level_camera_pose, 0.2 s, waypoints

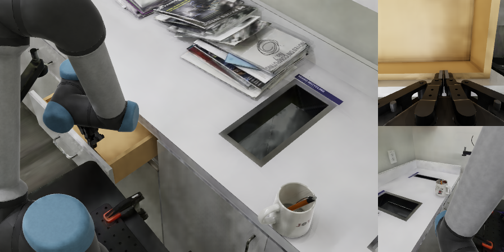R -289 1068 894, 0 100 -1, 68 -1 -73, 1. Camera 1020, 0 74 67, 100 0 0
R428767474500600499568499427001

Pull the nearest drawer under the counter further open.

R428766474500600499568500427000
